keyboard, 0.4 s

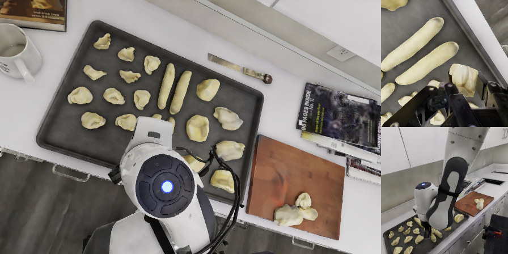R 64 622 56, 0 98 18, -81 11 -58, 31. Camera 724, 31 93 21, 95 -32 0

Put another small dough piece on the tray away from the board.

> a46 f2 w11 i2 q2 l2 x31
